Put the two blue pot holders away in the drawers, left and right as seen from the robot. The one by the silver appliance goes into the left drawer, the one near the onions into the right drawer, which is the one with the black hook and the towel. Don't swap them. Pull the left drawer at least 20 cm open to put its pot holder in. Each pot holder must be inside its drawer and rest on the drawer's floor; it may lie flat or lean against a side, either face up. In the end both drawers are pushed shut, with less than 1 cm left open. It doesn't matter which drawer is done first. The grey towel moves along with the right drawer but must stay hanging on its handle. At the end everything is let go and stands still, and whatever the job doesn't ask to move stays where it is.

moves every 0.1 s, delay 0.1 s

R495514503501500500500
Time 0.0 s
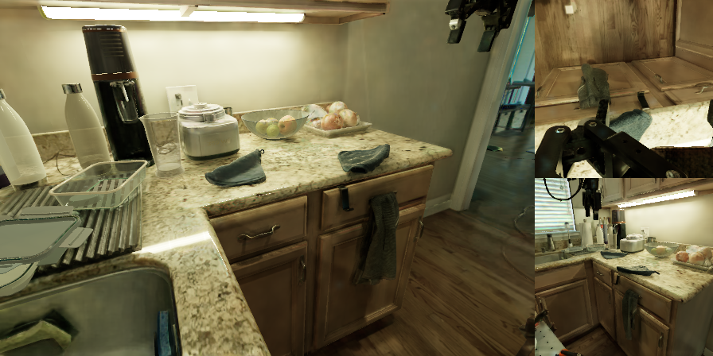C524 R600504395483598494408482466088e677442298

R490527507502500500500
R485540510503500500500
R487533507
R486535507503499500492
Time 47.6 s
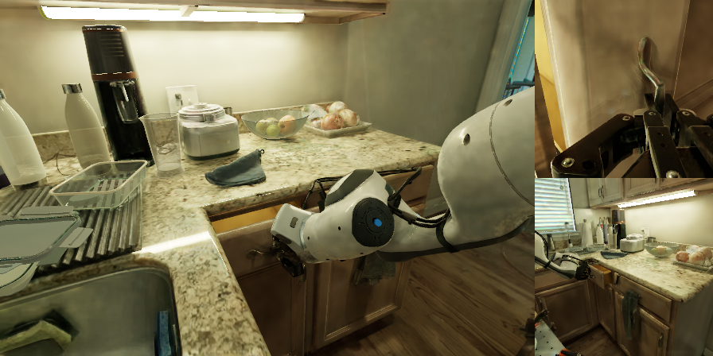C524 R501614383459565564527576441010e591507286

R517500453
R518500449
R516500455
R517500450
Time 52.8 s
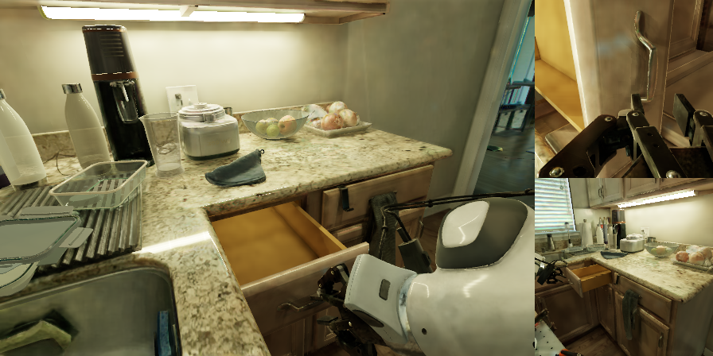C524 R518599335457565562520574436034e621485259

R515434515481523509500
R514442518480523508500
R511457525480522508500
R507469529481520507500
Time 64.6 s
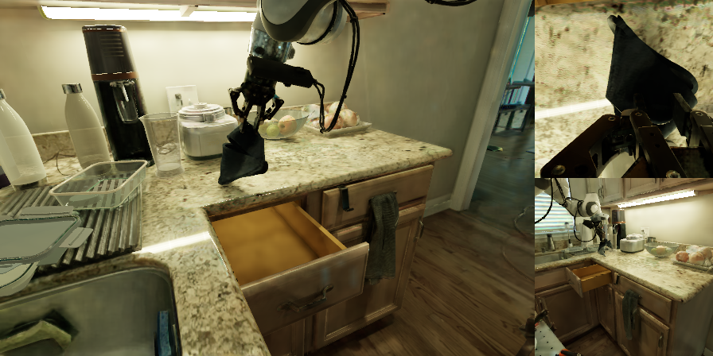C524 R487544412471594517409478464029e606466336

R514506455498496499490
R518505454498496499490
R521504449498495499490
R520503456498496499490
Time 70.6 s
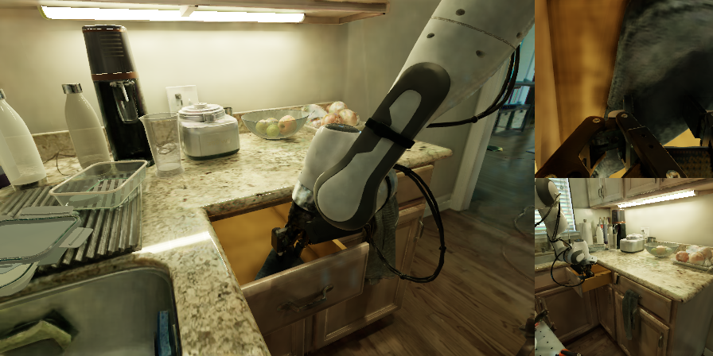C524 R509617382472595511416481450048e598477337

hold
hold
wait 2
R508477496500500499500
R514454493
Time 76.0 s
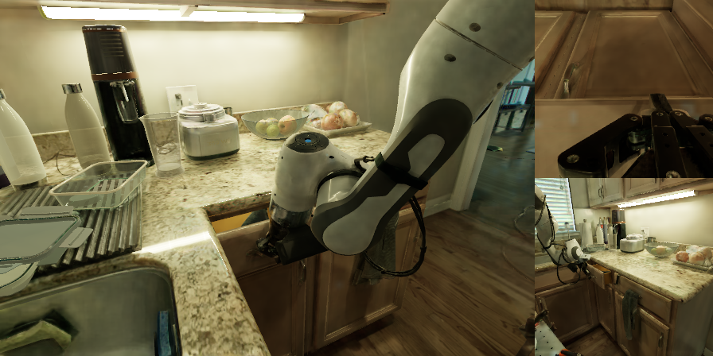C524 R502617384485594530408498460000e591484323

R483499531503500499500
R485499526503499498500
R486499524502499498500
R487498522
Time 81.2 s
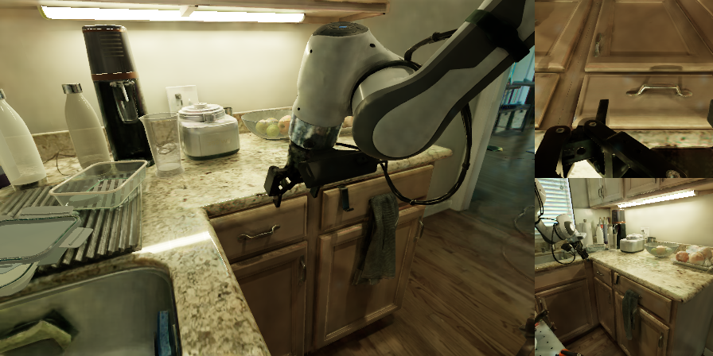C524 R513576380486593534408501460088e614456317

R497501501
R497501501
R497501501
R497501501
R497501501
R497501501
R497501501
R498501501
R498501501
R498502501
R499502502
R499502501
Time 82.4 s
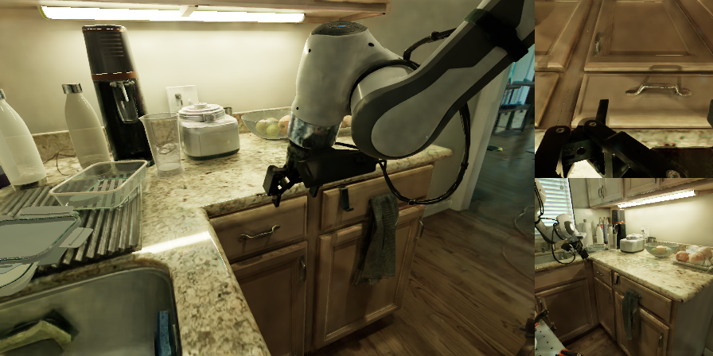C524 R513576380486593534408501460088e614456317

hold
hold
hold
hold
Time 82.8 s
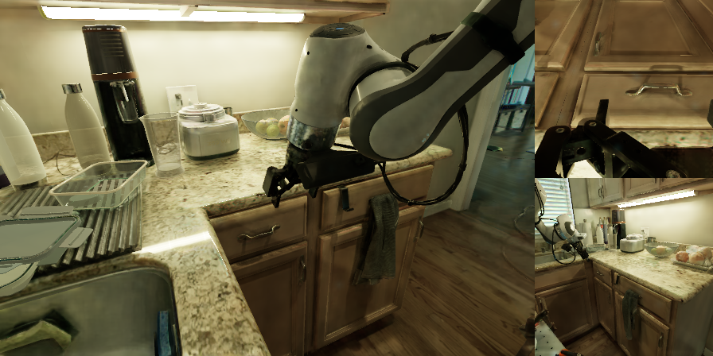C524 R513576380486593534408501460088e613456317

hold
hold
hold
hold
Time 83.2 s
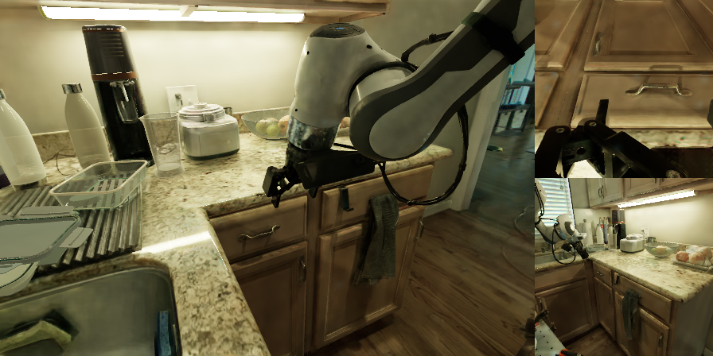C524 R512576380486593534408501460088e613456317

done
